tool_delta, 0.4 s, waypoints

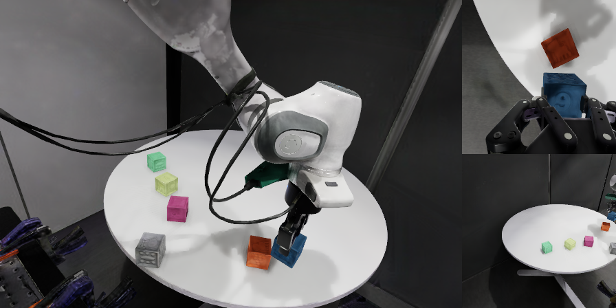R 174 410 393, -2 100 0, 58 1 81, 49. Camera 517, 5 45 89, 99 -11 0

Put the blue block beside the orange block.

R490504504499498500460
